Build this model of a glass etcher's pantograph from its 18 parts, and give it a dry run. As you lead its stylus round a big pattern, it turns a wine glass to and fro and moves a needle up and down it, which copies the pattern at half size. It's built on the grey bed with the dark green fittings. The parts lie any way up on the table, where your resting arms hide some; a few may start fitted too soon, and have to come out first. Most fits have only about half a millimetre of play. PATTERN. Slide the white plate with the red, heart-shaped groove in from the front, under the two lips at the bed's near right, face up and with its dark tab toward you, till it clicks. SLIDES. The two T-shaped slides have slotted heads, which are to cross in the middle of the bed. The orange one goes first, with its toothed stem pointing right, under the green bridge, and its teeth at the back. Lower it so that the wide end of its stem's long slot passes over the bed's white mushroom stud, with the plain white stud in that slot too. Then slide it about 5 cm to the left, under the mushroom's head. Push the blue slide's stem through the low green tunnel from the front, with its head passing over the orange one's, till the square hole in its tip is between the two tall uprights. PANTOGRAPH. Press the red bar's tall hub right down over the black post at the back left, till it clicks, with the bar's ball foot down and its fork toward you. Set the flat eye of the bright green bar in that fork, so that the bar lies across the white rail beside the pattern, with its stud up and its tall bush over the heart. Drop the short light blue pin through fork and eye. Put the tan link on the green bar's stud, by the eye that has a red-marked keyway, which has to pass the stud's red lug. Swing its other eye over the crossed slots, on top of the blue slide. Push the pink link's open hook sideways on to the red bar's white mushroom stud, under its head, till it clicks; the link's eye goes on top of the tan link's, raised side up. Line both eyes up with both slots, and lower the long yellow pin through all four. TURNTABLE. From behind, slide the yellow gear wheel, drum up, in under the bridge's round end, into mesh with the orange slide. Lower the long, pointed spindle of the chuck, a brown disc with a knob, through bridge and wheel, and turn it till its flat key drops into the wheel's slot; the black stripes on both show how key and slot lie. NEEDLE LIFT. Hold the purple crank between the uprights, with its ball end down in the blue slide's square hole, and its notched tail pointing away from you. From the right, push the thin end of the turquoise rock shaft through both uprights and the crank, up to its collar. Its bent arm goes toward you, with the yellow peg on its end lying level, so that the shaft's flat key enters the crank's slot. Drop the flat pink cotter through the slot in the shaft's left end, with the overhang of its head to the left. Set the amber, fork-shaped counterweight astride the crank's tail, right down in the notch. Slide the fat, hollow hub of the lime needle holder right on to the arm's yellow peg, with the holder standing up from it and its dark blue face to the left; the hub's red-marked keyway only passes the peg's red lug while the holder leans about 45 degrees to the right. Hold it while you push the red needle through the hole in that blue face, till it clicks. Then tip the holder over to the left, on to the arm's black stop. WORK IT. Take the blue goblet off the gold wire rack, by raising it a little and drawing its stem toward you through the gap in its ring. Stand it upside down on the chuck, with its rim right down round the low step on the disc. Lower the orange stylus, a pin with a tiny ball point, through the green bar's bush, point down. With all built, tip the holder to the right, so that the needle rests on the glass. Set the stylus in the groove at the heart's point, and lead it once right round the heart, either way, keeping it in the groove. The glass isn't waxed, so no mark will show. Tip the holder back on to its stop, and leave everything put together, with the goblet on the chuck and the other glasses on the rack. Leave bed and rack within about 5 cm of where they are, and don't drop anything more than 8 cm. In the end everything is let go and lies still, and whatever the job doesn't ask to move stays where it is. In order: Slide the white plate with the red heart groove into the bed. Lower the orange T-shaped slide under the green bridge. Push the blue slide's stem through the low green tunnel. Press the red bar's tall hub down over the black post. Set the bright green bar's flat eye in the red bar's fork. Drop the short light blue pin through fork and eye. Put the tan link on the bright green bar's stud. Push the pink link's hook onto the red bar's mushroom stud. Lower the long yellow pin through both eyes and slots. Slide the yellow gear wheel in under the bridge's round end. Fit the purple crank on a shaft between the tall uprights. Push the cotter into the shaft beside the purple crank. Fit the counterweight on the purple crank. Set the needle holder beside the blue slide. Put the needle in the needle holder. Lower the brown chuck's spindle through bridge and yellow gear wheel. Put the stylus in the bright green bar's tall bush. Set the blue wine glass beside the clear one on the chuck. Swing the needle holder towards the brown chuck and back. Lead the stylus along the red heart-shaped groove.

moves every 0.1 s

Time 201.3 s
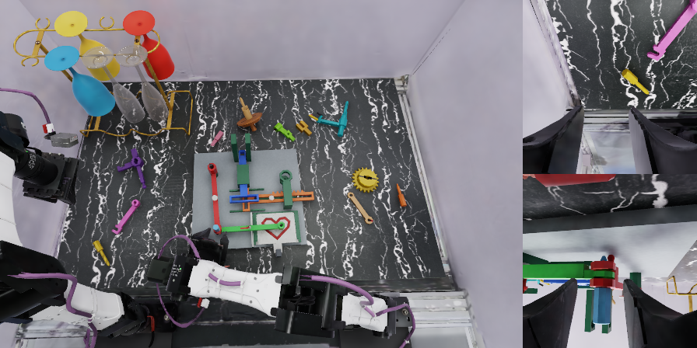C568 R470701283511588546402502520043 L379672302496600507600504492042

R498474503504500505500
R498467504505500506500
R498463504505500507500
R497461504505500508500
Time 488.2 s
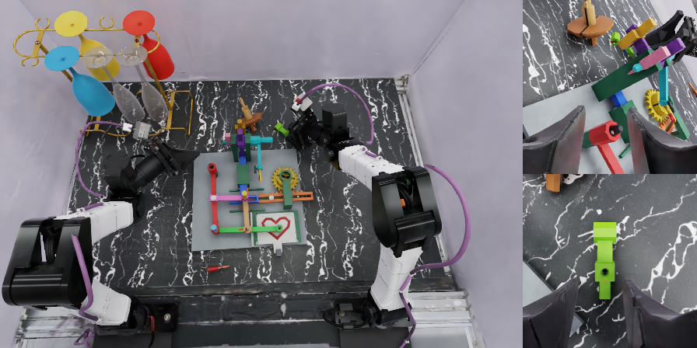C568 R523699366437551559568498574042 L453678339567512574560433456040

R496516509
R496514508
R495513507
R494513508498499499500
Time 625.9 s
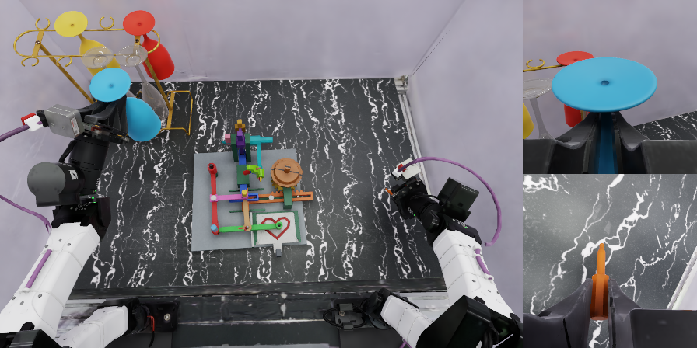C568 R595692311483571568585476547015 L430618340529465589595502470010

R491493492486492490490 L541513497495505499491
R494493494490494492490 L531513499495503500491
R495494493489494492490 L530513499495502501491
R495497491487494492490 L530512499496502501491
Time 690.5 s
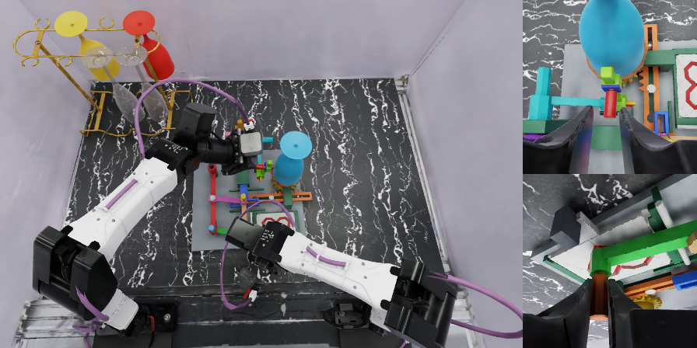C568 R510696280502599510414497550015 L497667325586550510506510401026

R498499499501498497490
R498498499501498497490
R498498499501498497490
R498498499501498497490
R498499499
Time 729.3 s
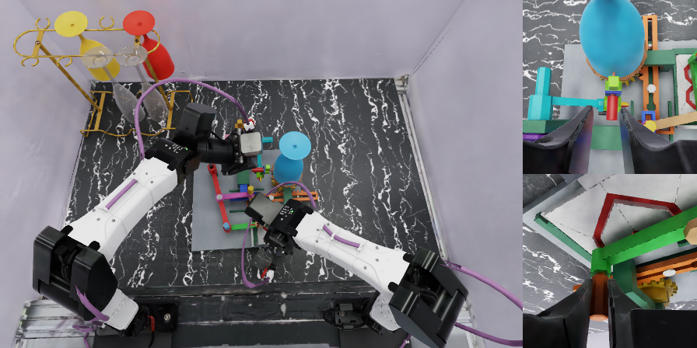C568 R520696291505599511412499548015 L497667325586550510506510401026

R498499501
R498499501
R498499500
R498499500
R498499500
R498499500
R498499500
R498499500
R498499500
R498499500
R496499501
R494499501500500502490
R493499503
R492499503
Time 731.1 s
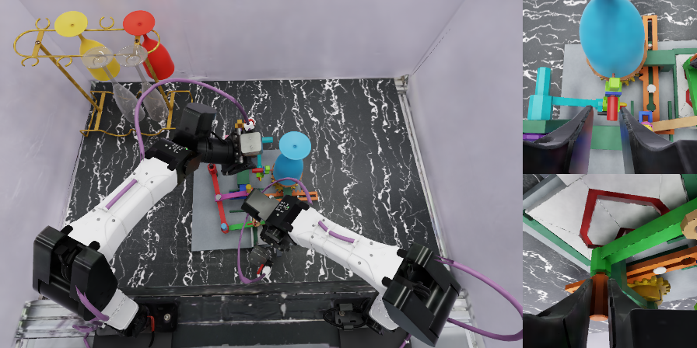C568 R518696294505599511413498549015 L497667325586550510506510401026

R493500502
R495500500
R496500499
R496500499
R496499499
R496499499
R496500499
R496500499
R497499500
R498499500
R498499501
R498499501
R498499501
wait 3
R498500499
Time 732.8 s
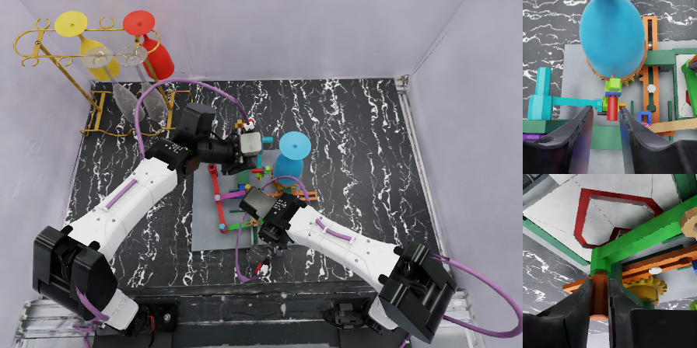C568 R517695294505599511413499549015 L497667325586550510506510401026

R497500498500501500490
R495500498
R493500498
R492501497
R492501497
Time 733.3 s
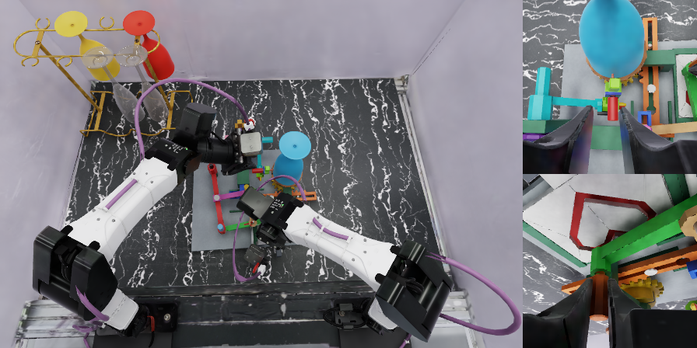C568 R515695294504599510413499549015 L497667325586550510506510401026

R492501498
R492501498500500501490
R493501498
R495500498
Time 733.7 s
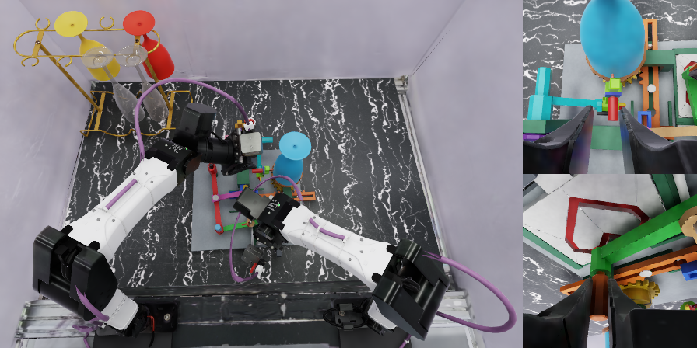C568 R514695294504599510413499549015 L497667325586550510506510401026

R496500498
R497500499
R497500499
R497500499
R497500499
R498501499
hold
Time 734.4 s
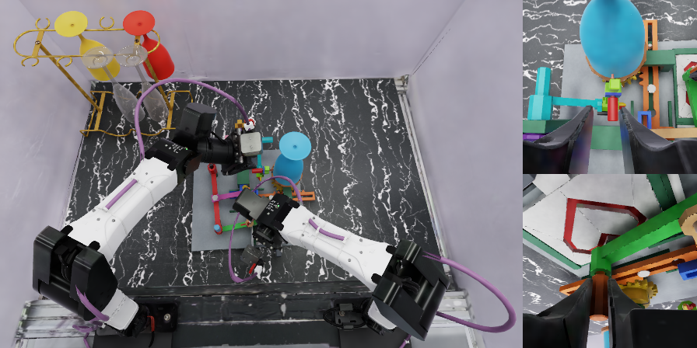C568 R513695294504599510413498549015 L497667325586550510506510401026

hold
R499502497500501499490
R499502494
R498502493
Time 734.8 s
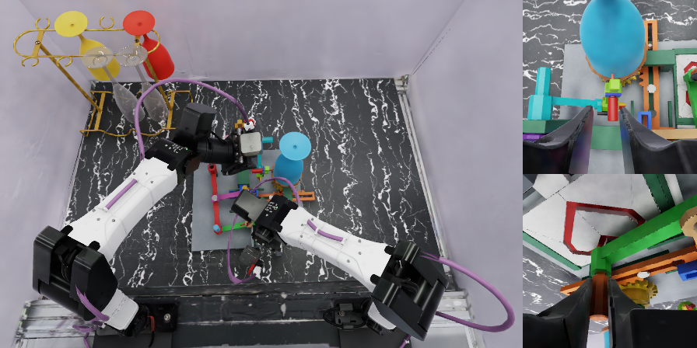C568 R512695293504599511413498549015 L497667325586550510506510401026

R497501493
R497502493
R497502493
R496502493
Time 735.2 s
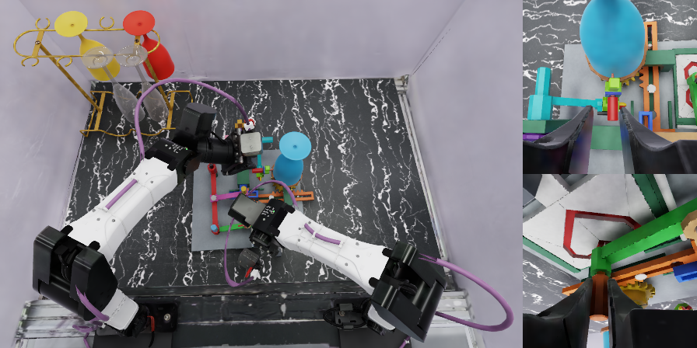C568 R511696292504599512413498550015 L497667325586550510506510401026

R495501492498499500490
R496501494
R497501495
R498501496
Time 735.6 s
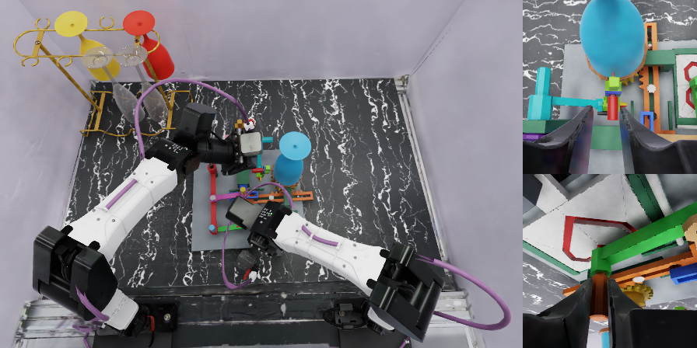C568 R510696291505599512413498549015 L497667325586550510506510401026

R499501497
R500501497
R501501497
R503502495
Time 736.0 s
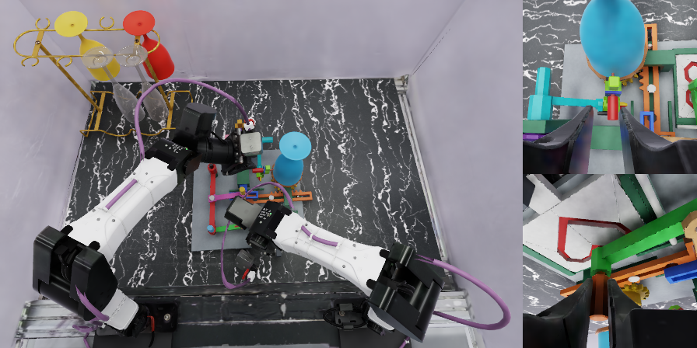C568 R509695291503599513413496549015 L497667325586550510506510401026

R504502495
R504502496
R504501496
R504501496
R504501497
R503501497
R503501498
R503501498
R503501498
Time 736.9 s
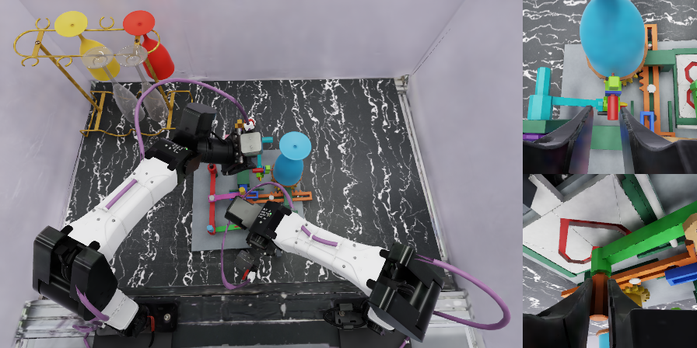C568 R509696290503599511413497549015 L497667325586550510506510401026

R503501498
R503501499
R503501499
R502501499
R502501499
R502501499
R502501499
R500500503
R498499506501500499490
R497499506
R496499507
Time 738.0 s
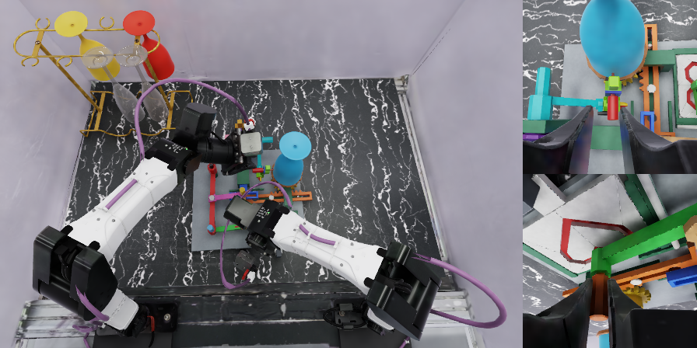C568 R509696290505599510413499549015 L497667325586550510506510401026

R494499508
R493499509
R491499510
R490499511503500502490
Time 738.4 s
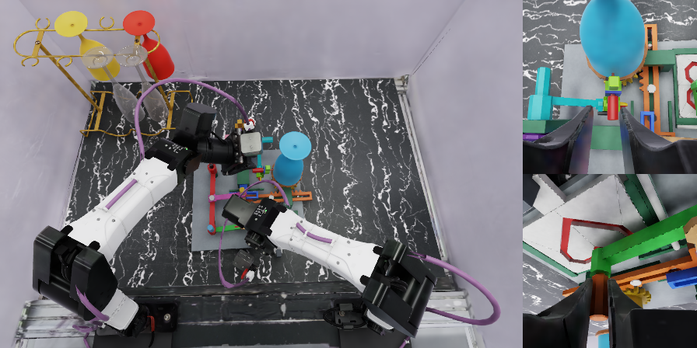C568 R509696290506599509413501549015 L497667325586550510506510401026

R488499513503500503490
R489499512504499503490
R489499511504499504490
R490499510504499504490
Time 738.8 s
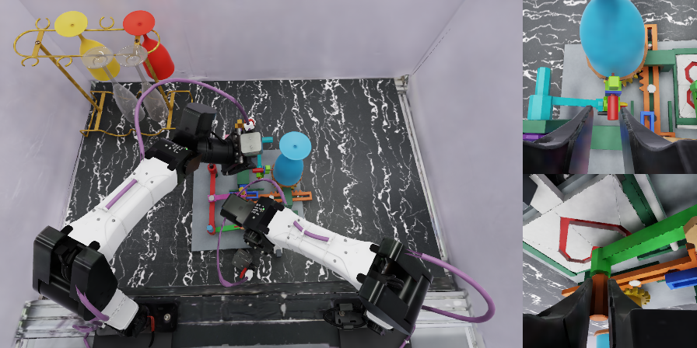C568 R508696291507599508413502549015 L497667325586550510506510401026

R490499510504499504490
R490499510504499504490
R490499510504499504490
R490498510504499504490
R490499510504499504490
R491499509503500503490
R494499506503500502490
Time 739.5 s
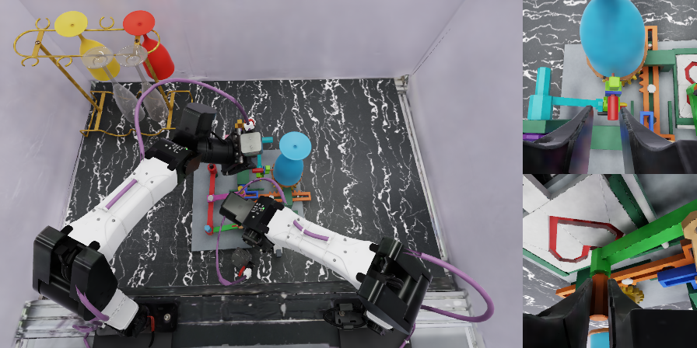C568 R507696292505599510413499548015 L497667325586550510506510401026

R497499504
R499499502
hold
R503499500
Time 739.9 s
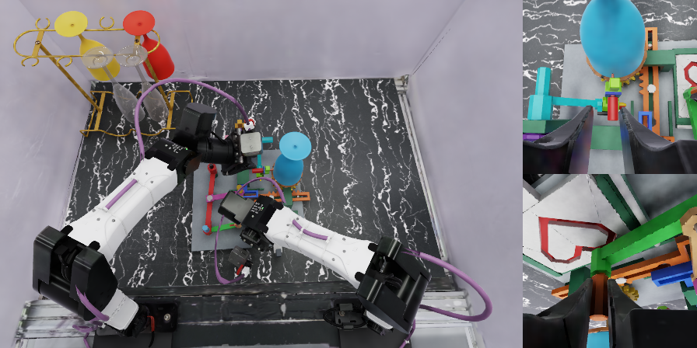C568 R505696293503599511413497548015 L497667325586550510506510401026

R503499499
R502499499
R502499499
R503499499
R503499500
R503499499
R502499499
R500500498
R498500497499501499490
R496500498
R495500498
R493500499
R490500499
R491500499
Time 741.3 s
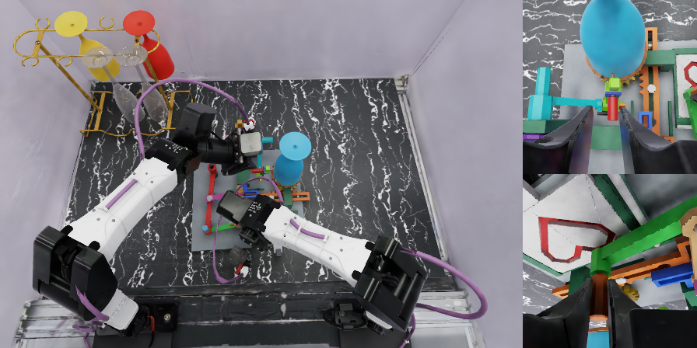C568 R505696293505599511413499549015 L497667325586550510506510401026

R491500499
R492500499
R492500499
R492500499
R492500499
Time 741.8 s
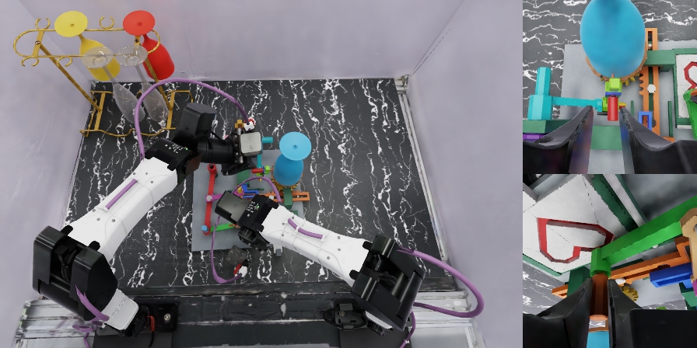C568 R504696293505599511413499549015 L497667325586550510506510401026

R493500499
R496500499
hold
hold
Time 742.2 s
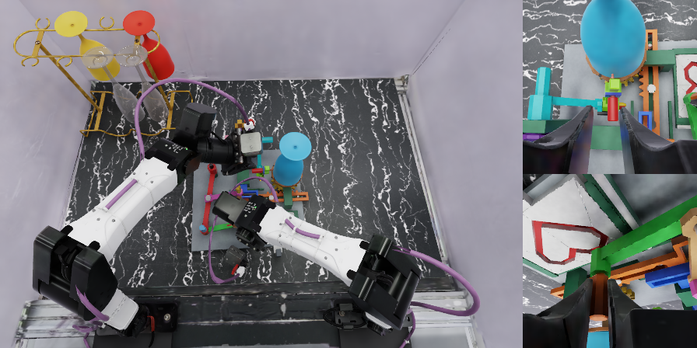C568 R503696293505599511413499549015 L497667325586550510506510401026

hold
R498500497
R497500495
R496500494
R496500493
R497500493
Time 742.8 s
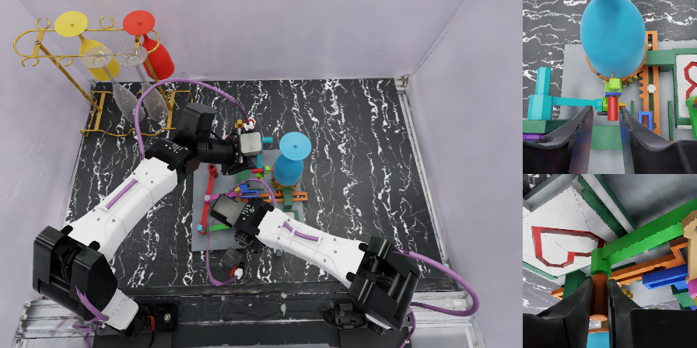C568 R502696292504599512413498549015 L497667325586550510506510401026

R497500493
R496500493
R495500493
R497500495
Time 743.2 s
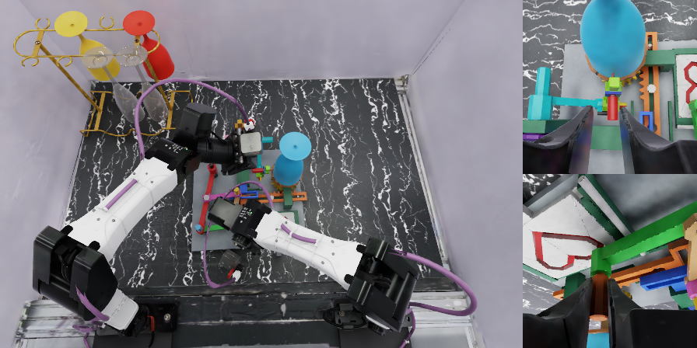C568 R501696291504599512413498550015 L497667325586550510506510401026

R498500496
R499500497
R499500497
R499500497
R499500497
R499500497
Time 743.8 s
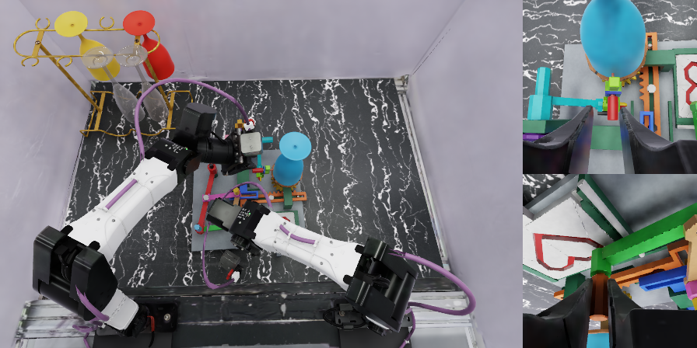C568 R500696290504599512413498550015 L497667325586550510506510401026

R500500498
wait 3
R502500497
R504500495
R504500493
R505500491
R506500489
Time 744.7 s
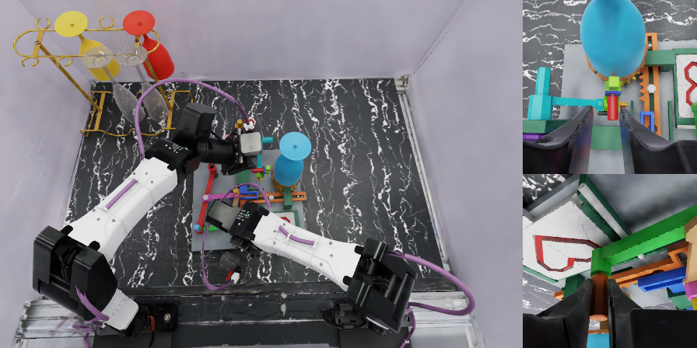C568 R500696290504599512413498549015 L497667325586550510506510401026

R507501488
R508501486
R508501485498500499490
R508501487
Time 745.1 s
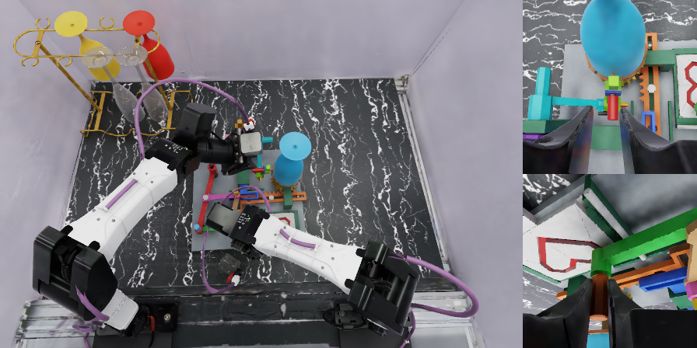C568 R500696289504599513413498549015 L497667325586550510506510401026

R508500489
R508500489
R507500489
R507500489
R507501489
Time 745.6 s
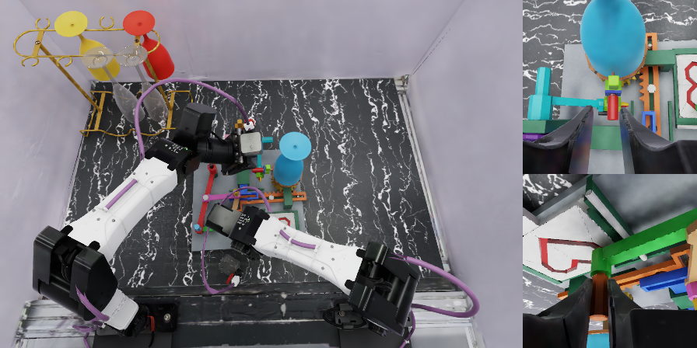C568 R500696288505599513413498549015 L497667325586550510506510401026

R507500491
R505500494
R504500497
R503500499
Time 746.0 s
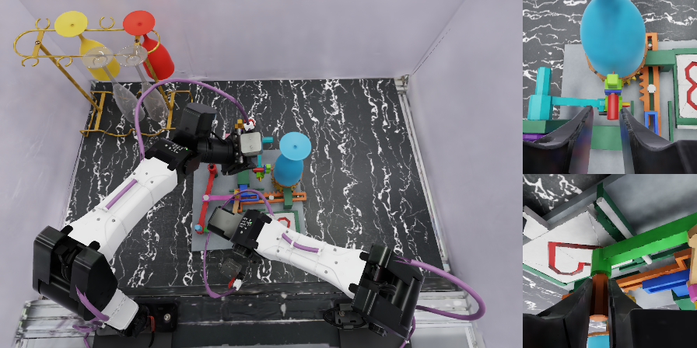C568 R501696286504599511413498549015 L497667325586550510506510401026

R503500500
R503501500
R503501500
R503501500
R502500500
R502500501
R502500501
R502500501
R502500501
R502500501
hold
R503500499
R504500498
R506500496
R508500495
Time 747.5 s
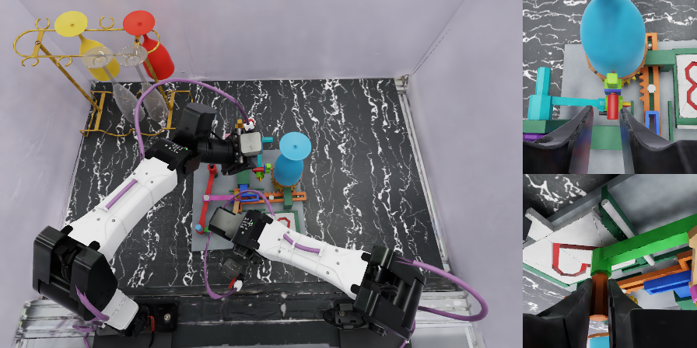C568 R502696285504599510413498549015 L497667325586550510506510401026

R509500495
R509500496
R509500496
R509500496
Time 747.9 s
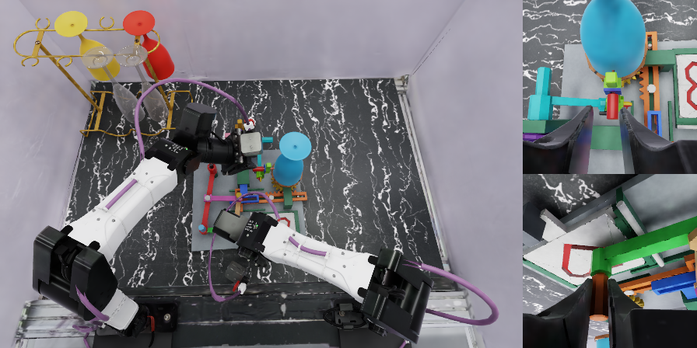C568 R504696284504600509413499549015 L497667325586550510506510401026

R509500496
R509501496
R509500497
R509500496
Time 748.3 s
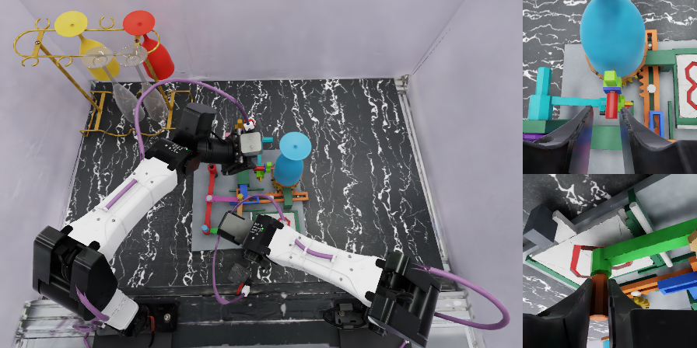C568 R506696282503600509413498549015 L497667325586550510506510401026

R509500496503500498490
R509500496503500498490
R510501495503500498490
R510501495503500498490
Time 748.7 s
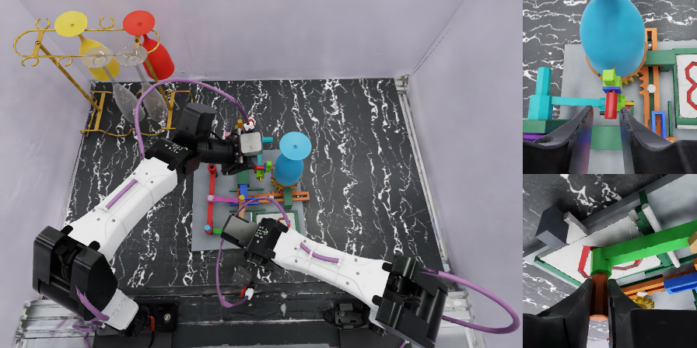C568 R508696281503600509413498549015 L497667325586550510506510401026

R511501495502500498490
R510501495502500497490
R508500497502500497490
R506500498502500497490
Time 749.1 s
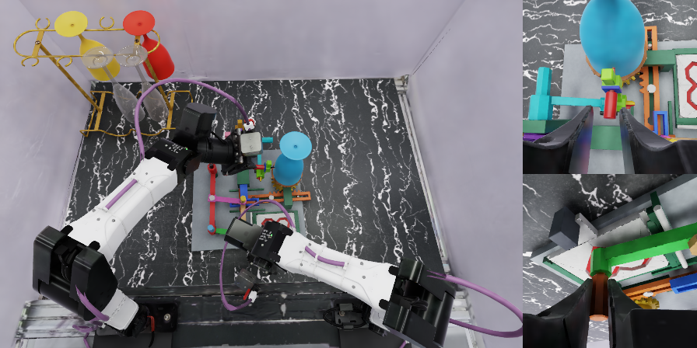C568 R510696279502600509413498549015 L497667325586550510506510401026

R505500499502500497490
R505501499502500497490
R505500499502500497490
R505500499502500497490
R505500499502500497490
R505500500
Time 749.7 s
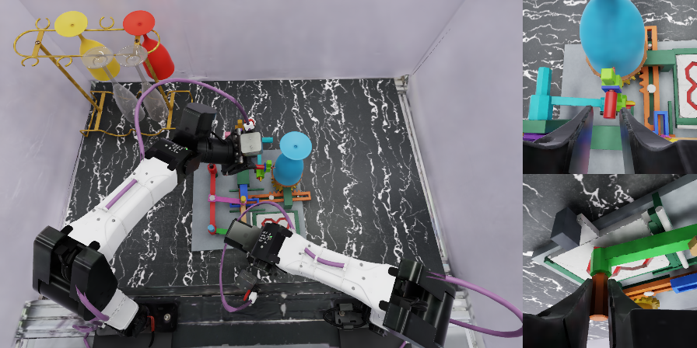C568 R510696279503599510413498549015 L497667325586550510506510401026

R504500500
R504500501
R504500501
R504500501
R503500500
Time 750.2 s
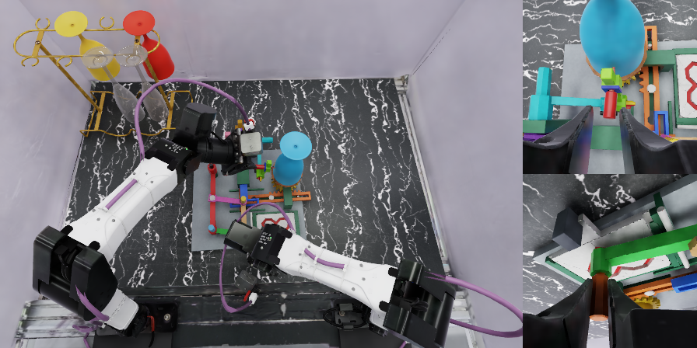C568 R510696279504599510413498549015 L497667325586550510506510401026

R503500500
R502500500
R501500501
hold
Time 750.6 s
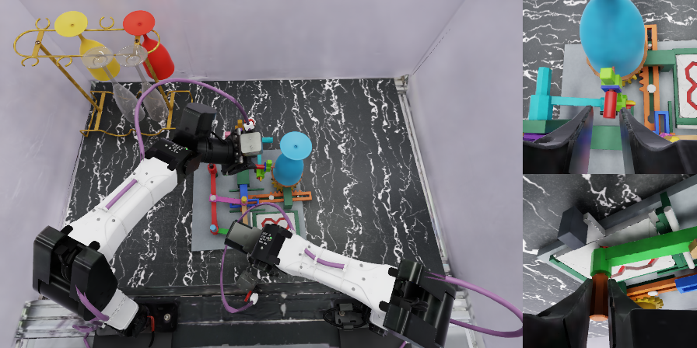C568 R511696279505599510413500549015 L497667325586550510506510401026

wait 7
R499500504501499501490
R499499506
R500499508
R499499508502499501490
R499499508
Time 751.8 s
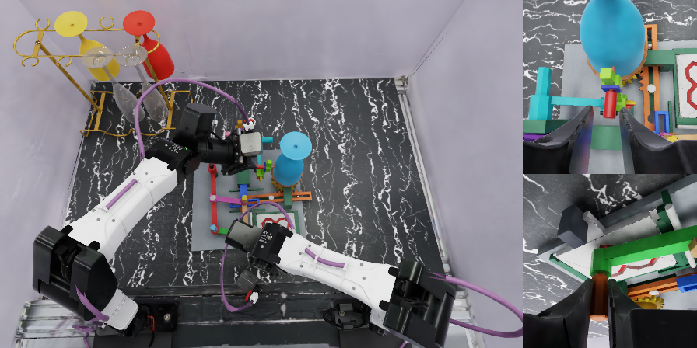C568 R511696279505599510413500550015 L497667325586550510506510401026

R498499507
R498499506
R498499506
R498500506
R497499506
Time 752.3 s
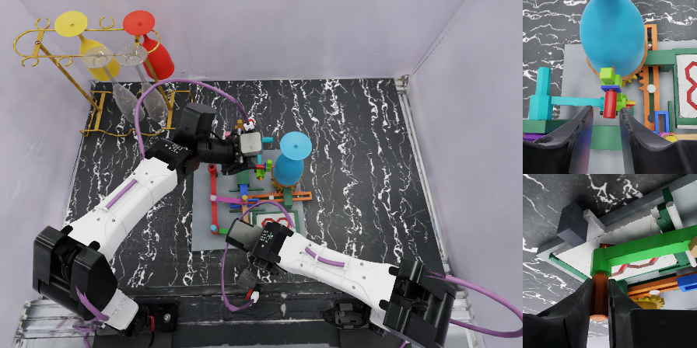C568 R512696279506599510413500549015 L497667325586550510506510401026

R497499505
R496499504
R496500503
R496499502
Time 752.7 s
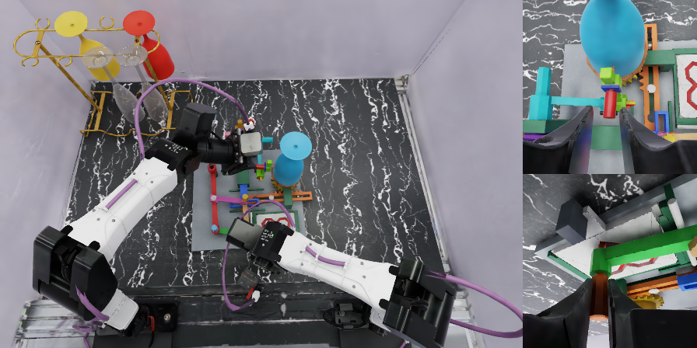C568 R512696280506599511413500548015 L497667325586550510506510401026

R496499502
R497499502
R497499501
R497499501
R497500501
R497499501
R497500501
R497499501
R498500501
R498499501
R498500500
R498500500
R498500500
R498500500 L503502497495500500500
R498500500 L505504494490501499500
R498500500 L509505495485502498500
R498499501 L513506498482502498500
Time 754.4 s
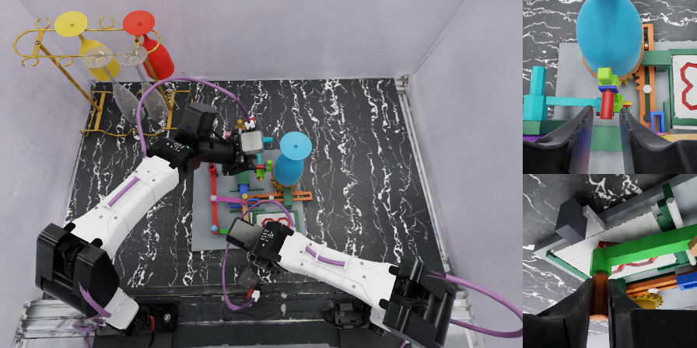C568 R512696280506599511413500548015 L498668325586550508506504400026

L516505502483503497500
L516504503485503497500
L513502501488502497500
L512501500491502497500
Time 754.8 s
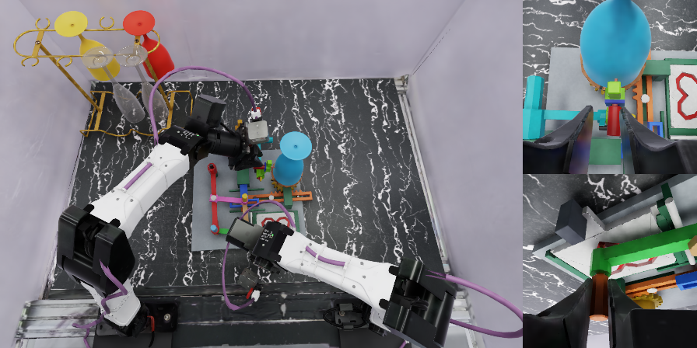C568 R512696280505599511413499548015 L501670328587549502506494400026

L511500498493502498500
L511498498494502498500
L512499497495502498500
L513501494495502498500
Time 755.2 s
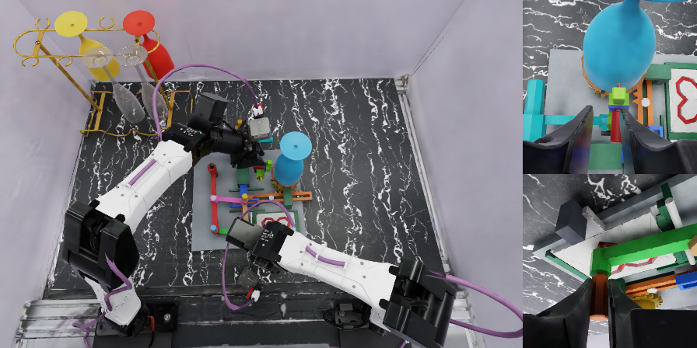C568 R512696280505599511413499548015 L503671329587549501506491401026

L513502493496502498500
L513502494497503498500
L513502495497503498500
L511502497498502498500
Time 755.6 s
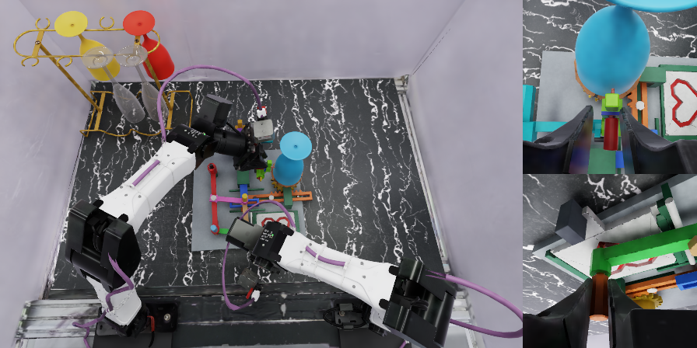C568 R512696280505599511413499548015 L504672327587549499505488401026

L510500498498502498500
L508497499
L508497499
L508497499
L508497499
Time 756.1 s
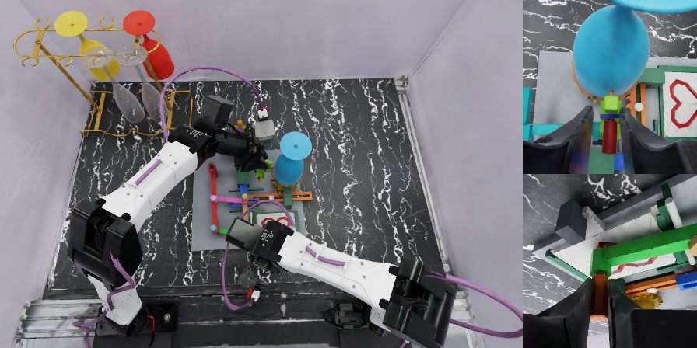C568 R512696280505599511413499548015 L505672327587549498505487401026

L507497499
L505497500
L503496500
L501497501
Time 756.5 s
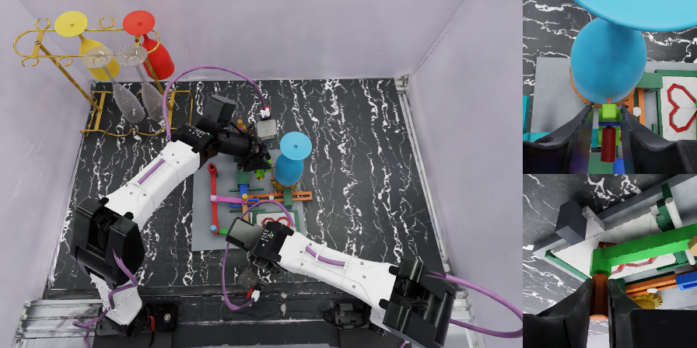C568 R512696280505599511413499548015 L507672327588548497504487401026

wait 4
L499500500
L500500498
L500500499501500500494
L500500499501500500494
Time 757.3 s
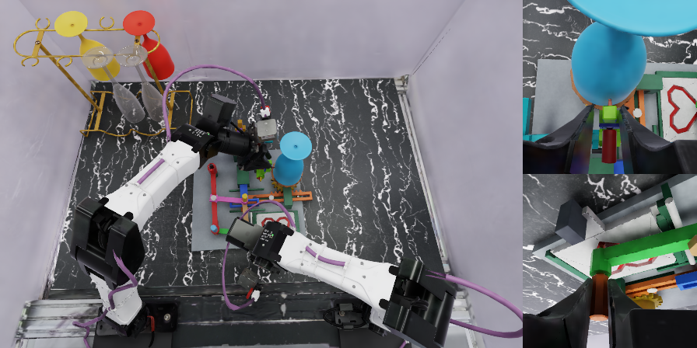C568 R512696280505599511413499548015 L507671327588547497503487401023

L499501498500500500488
L499501498500500501489
L499501497500500501490
L498502498500499501493
